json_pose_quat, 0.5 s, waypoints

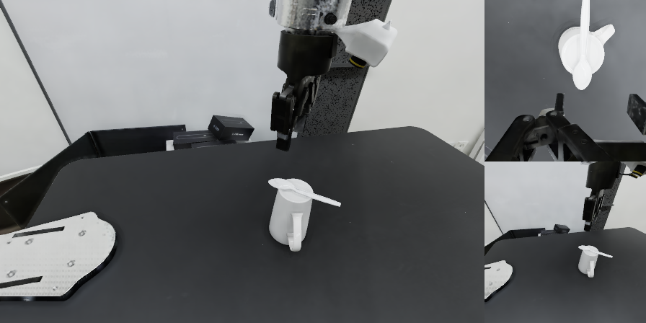R 592 273 244, -2 0 -100, -70 71 1, 66. Camera 271 448 463, 76 -21 -61, -25 -97 2
{"arm": {"position": [0.592, 0.273, 0.244], "rotation": [0.007, 0.380, -0.925, -0.002], "gripper": 0.066}}

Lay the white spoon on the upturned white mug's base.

{"arm": {"position": [0.594, 0.273, 0.245], "rotation": [0.003, 0.381, -0.925, -0.002]}}
